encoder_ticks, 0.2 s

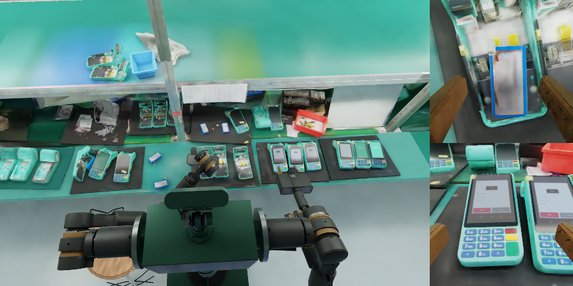R joints 69 -86 69 136 -27 -49 -157, 357 -422 85, 93 1 -36, 1 -100 0, 72. L joints -102 -136 152 -89 31 121 -42, 401 -16 77, 34 -5 -94, -15 -99 -1, 47. Camera -166 -34 1179, 53 -3 -85, -5 -100 0
2828,1070,2835,3598,1738,1490,259,72,888,501,3774,1038,2400,3427,1575,47

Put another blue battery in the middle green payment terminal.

2828,1070,2835,3598,1738,1490,259,72,822,501,3732,968,2363,3490,1684,47
